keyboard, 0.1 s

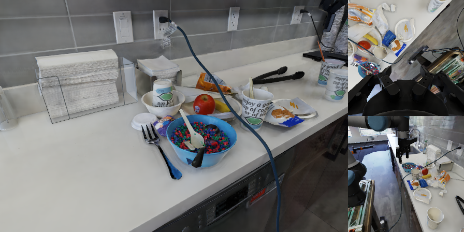R 403 63 510, -1 100 -3, 97 0 -24, 85. Camera 361, 0 50 87, 100 0 0

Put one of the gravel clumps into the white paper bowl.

> a40 f20 w1 e1
